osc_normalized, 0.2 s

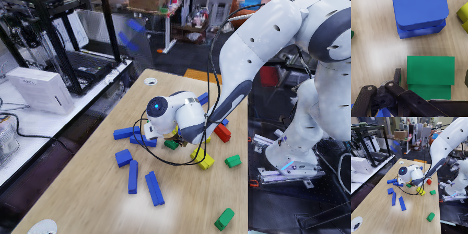R 518 30 29, -15 -35 -92, -93 37 0, 87. Camera 467 513 693, 7 -69 -72, -98 -16 5

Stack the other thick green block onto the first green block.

[-0.002, 0.000, -0.002, 0.002, -0.002, 0.013, -0.51]
